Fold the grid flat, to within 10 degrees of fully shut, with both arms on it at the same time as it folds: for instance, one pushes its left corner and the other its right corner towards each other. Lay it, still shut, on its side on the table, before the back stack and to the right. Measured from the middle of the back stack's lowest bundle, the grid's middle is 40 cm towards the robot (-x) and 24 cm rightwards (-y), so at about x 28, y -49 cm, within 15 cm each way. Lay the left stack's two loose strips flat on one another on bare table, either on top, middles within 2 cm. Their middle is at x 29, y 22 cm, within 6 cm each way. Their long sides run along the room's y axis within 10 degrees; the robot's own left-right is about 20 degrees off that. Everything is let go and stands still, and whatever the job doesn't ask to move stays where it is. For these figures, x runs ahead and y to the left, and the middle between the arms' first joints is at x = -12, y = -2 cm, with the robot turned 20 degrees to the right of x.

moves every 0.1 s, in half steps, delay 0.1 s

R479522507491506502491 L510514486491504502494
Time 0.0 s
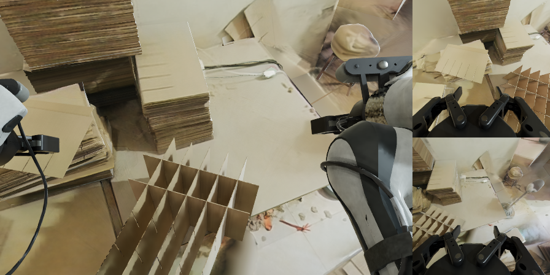C553 R569631354495585552600500509089e562593201 L414632341492586550600504509089e445593191

R461542514485512502491 L520528472481508503494
R442562522476520504492 L529538460472512503495
R444554522481516503500 L527530468476510504500
R441556526478518504491 L529528469474512505494
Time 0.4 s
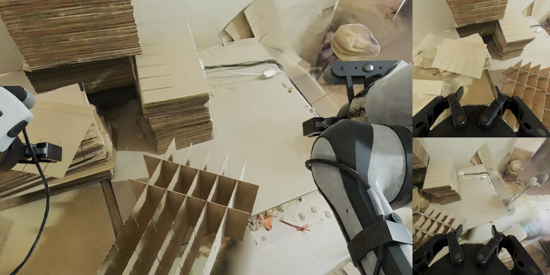C553 R563639355498589545600501502080e561589205 L417637336494591542600504506083e445593191

R440552529478520504491 L530530467471514507494
R433552532478522506491 L533534461467516506494
R444536531482518505500 L527524470474512505500
R441538534482518505491 L526522472474512505495
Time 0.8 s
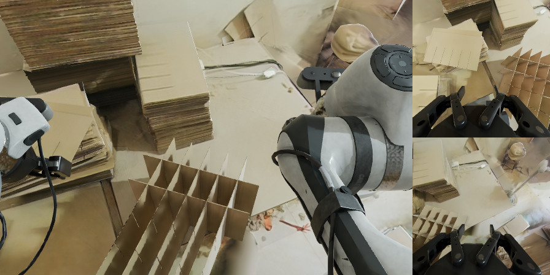C553 R555648357501594534600502493071e559582214 L421643330495595530600506500077e444592192

R439542535479520507491 L525522469473514507495
R432550538478522506492 L528526464469514506495
R443540534482518505500 L524518471476512506500
R441544536480520505491 L525520469474512505494
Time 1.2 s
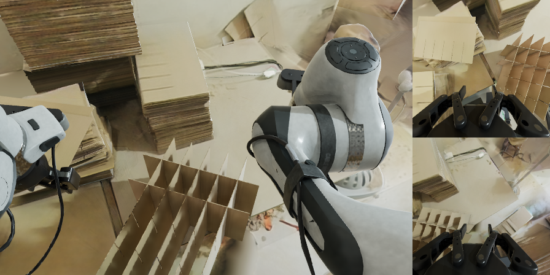C553 R547656359502597524599502484062e557575224 L425648326494598518600507495072e442590194

R440546538478522506491 L528524466472514505494
R434552538476524506491 L531530461467516506494
R447542533480518505500 L527522470474514505500
R446544533478520504491 L527522468472514505494
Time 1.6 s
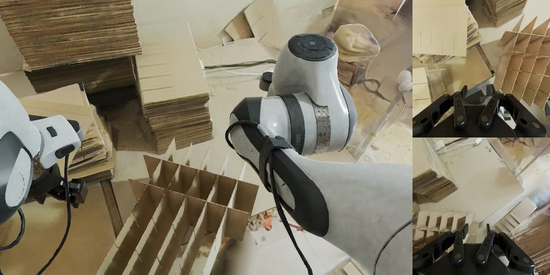C553 R539665362502599514597501475053e556569238 L428653320493600506599508489066e441587197

R443546534478522506491 L530524465470514504494
R435552534476524506491 L534528459467516506495
R445542529478520506500 L529520469472514503500
R463524523484514506500 L535528462468516504495
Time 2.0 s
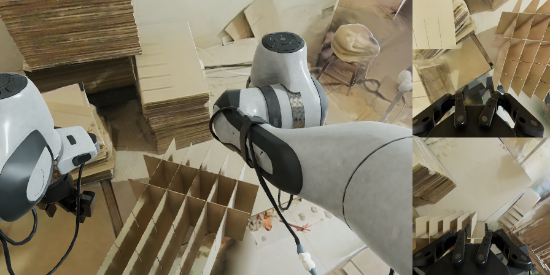C553 R531673366502600504594500466044e555566251 L432658315491599493598508482060e440584200

R481504516491508504500 L542536453462516504495
R492490508495506503500 L537528462468514502495
R495484503498506501500 L541532461467514501493
R496482499 L540532459467514501494
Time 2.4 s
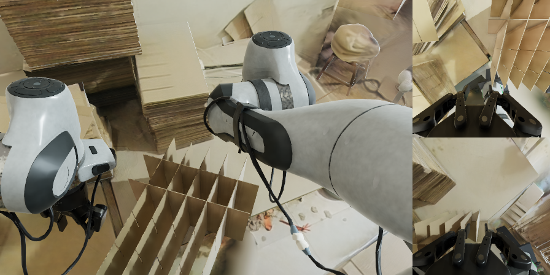C553 R529676368500600501594500465043e555565258 L436665308487596477596507475052e439579207

R494484498 L541532457465514501494
R496486499 L531520469473512501500
R499490498 L528518472477510500494
R501494498 L526512474479510501494
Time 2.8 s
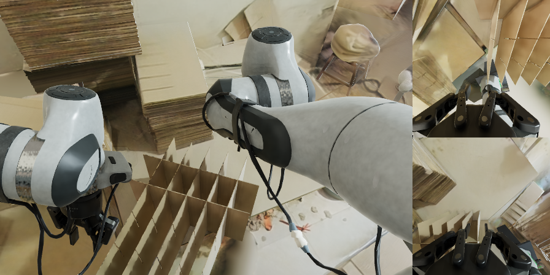C553 R528674368500600500593500463043e554565258 L439669304485593466595505470049e438576212

R503498497 L526510474480510499494
L525508478482508499500
L524506482484508500500
L521506483485508500500
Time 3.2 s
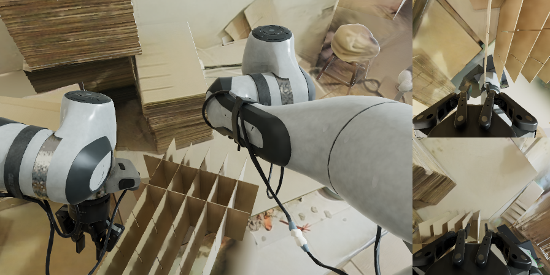C553 R528674368500600500593500463043e554565258 L441672301483590460594503466043e438573216

L521504483485506500500
L522504481485506500500
L521502483488506499500
R501504498 L518498488490504499500
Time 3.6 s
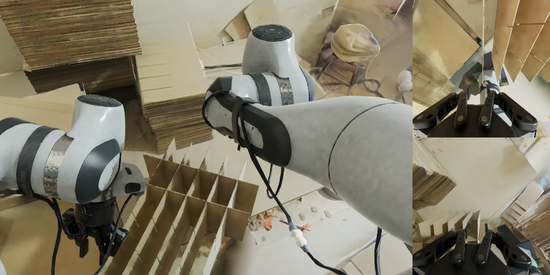C553 R528673368500600500593500463043e554565258 L443674299482588456594502465043e438572219

R501504498 L515494492492504498500
R501504498 L512492493494502498500
R501504498 L514490495
L514490495
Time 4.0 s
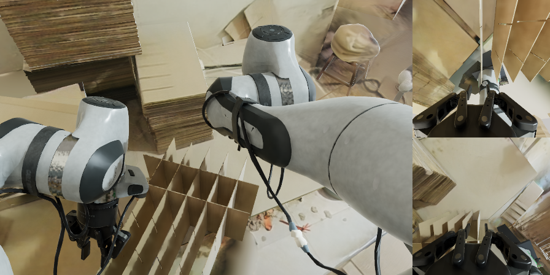C553 R529674368500600500593500463043e554565258 L443674298482587455593501464043e438572220

L511492497
L507494498
hold
hold
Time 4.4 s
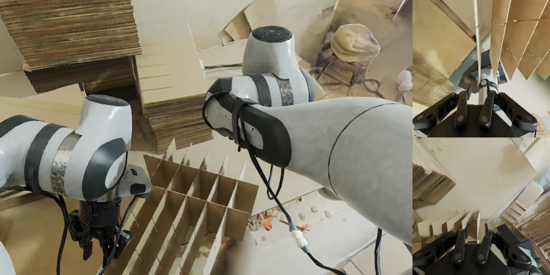C553 R529674367500600499593500463043e554565258 L445673298482587454593500463043e438571220

hold
hold
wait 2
R498526501 L498528499
R498546501 L498550499
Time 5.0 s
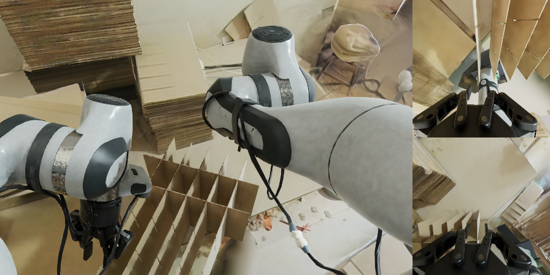C553 R529674367500600500593500463043e554565258 L445673298482586453593500463043e438571221

R498556501 L498560499
R497560503 L498566499
R494556507 L498560499
R493552511 L499554502
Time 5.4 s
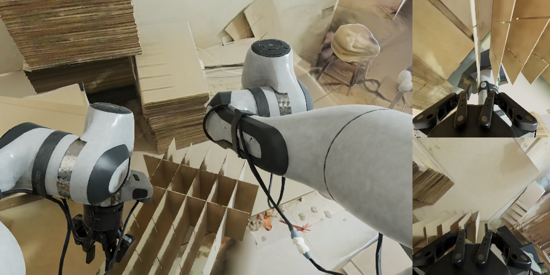C553 R529681366500600501593500463043e554565259 L445680297482586452593499463043e438570224

R492546512 L499546502
R492540512 L499540502
R495534511 L499536502
R495526511 L499528502506498502500
